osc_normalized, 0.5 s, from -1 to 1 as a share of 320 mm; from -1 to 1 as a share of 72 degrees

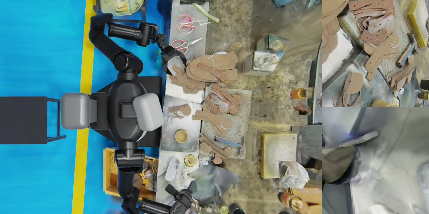R 326 -550 63, 17 -13 -98, 61 79 0, 42. L 277 241 190, 49 -70 -53, -82 -57 0, 92. Camera 158 -13 2000, 0 2 -100, 100 -1 0

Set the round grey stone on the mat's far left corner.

[0.152, 0.227, 0.029, 0.005, -0.022, 0.072, 1.00, 0.000, 0.000, 0.000, 0.000, 0.000, 0.000, -1.00]
